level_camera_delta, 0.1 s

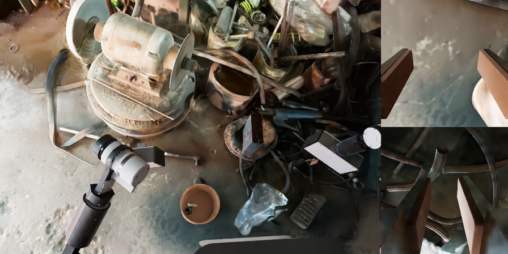R 453 831 220, -3 100 6, 80 7 -59, 18. L -87 817 196, 24 97 10, 97 -25 4, 48. Camera 950, 5 93 38, 100 -5 0

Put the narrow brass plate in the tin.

R538524520495532499498 L500500500500500500498
